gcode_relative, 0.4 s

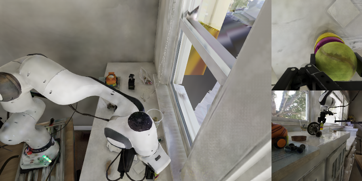R 529 -391 67, 16 -7 -98, 43 90 1, 62. Camera 375 -617 753, 24 71 -66, 95 -32 0

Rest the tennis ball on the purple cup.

G91 G1 X0.0 Y-0.2 Z0.0 A0.2 B-0.1 C-0.1 S84.4
